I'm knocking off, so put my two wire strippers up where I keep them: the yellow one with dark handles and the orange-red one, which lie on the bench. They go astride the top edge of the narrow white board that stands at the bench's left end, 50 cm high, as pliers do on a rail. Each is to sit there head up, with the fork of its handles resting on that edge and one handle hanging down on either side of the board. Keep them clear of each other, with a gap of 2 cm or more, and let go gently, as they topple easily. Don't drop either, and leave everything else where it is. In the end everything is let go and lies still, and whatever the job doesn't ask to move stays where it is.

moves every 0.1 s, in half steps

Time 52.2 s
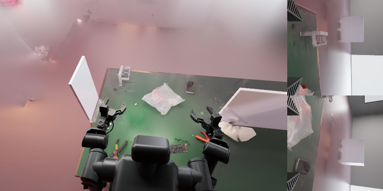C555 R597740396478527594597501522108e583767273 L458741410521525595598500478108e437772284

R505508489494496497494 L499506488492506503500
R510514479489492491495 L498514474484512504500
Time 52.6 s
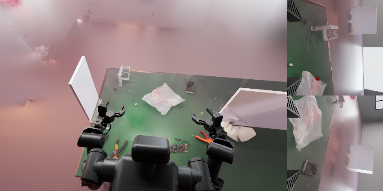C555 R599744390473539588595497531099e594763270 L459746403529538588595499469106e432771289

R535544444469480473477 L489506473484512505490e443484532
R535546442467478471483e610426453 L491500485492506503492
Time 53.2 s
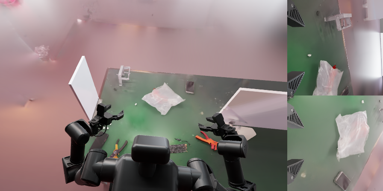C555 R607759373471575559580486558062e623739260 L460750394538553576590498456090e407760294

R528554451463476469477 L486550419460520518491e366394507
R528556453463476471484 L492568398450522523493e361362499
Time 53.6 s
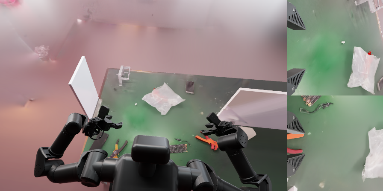C555 R612769364480593532565488575042e634721263 L460761373536580548584495446081e382732295

R517562464461476472500 L507580367449502533500
R517562468463476471500 L503572363451492533500
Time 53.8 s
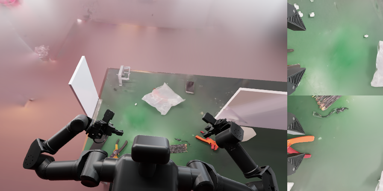C555 R614775361488598518557492581040e637712269 L461768360525591533585495448079e376716298

R514560475467478475500 L495570358449486533500
R510556481472482479500 L486568357449482535500e505352570
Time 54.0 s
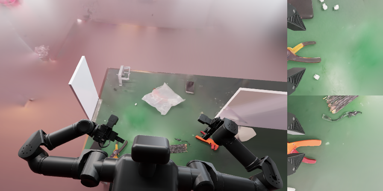C555 R615782359495600506551497586040e639704276 L460775346512598517589496455078e375703304

R507538491483488486500 L481572385460484528500
R508522497491492491500 L481576409470488519500
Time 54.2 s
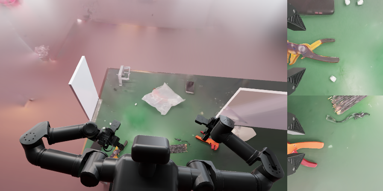C555 R615785358499600501547499588040e640698282 L458782336503600505592500460078e377692310

R504510498496498496500 L489560443483494510500
L493542471494500505500
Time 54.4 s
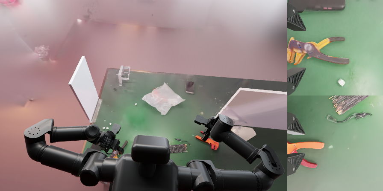C555 R615786358500600500547500588040e640696283 L457788332500600502592501462078e378691313

L499522486
L499508490
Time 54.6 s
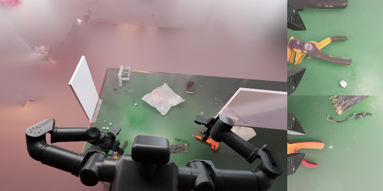C555 R615786358500600500547500588040e640696283 L457790331500600501592501462078e378691314

L502502496
hold
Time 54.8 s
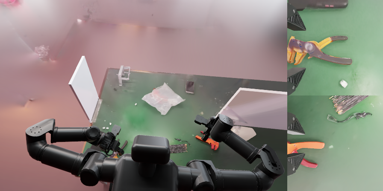C555 R616786358500600500547500588040e640696284 L457790331499600501592501462078e378691314

hold
hold
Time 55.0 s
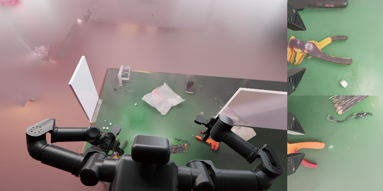C555 R616786358500600500547500588040e640695284 L457790331500600501592501462078e378691314

hold
R493510507 L502508504
R485518513500502500500 L503518510
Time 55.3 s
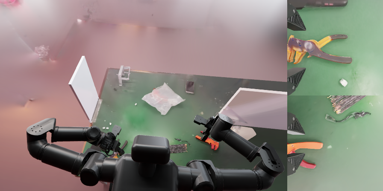C555 R614788359500600500548500588040e639693286 L458791331500600501592500462078e379690316

R489534513 L501534510
R493552511500502500500 L501546506
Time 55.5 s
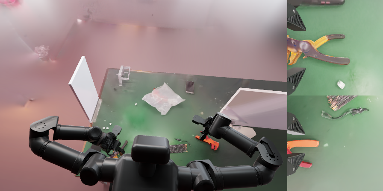C555 R613792360500600501548499588040e638689291 L458795332500600501592500462078e381689319

R496558500 L498546500
R498552498 L496542498
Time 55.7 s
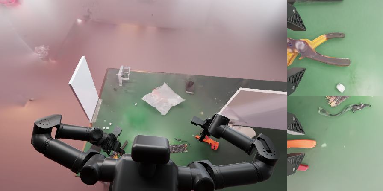C555 R613797361500600501549500587040e638688294 L458799332500600501592500461078e382690322

R498540498 L498534498
R500530498 L498526498
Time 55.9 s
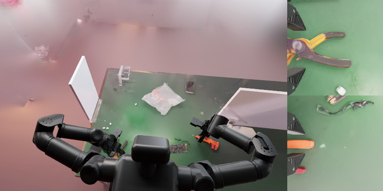C555 R613801360500600500549500587040e637688296 L458802332500600501592500462078e383691324

R500518500 L498516500
R498510500 L498510500
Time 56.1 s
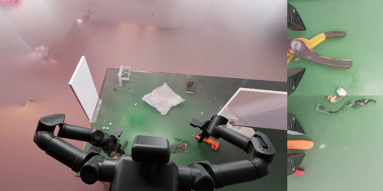C555 R613803360500600500549500587040e637689297 L458804332500600500592500462078e384691325

L500506502
hold
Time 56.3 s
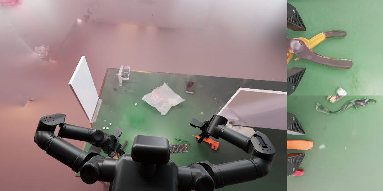C555 R613803360500600500549500587040e637689297 L458804332500600500592500462078e384691326

Le495504494
Le495504492
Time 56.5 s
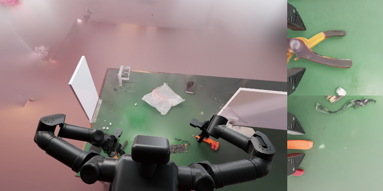C555 R613803360500600500549500587040e637689297 L458804332500600500592500462078e384692325

hold
hold
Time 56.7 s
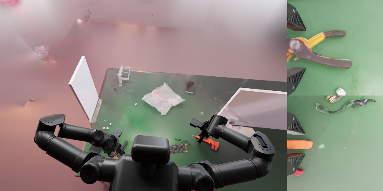C555 R613803360500600500549500587040e637689297 L458804332500600500592500462078e384692325

hold
R500500500500500500460 L498500500500500498460
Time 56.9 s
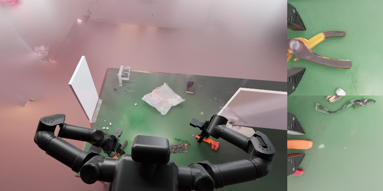C555 R613803360500600500549500587035e637689297 L458804332500600500592500462074e384692325

R500500500500500500460 L498500500498500498460
R500500500500500500469 L500500502498500500460
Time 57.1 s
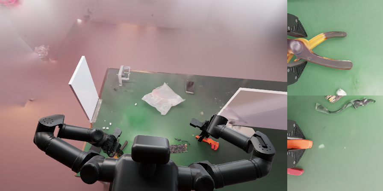C555 R613803360500600500549500587019e637689297 L458804332500600500592500462048e383692325

R500500500500500500481 L500498502500500500460
R500500500500500500481 L500500498500500498460
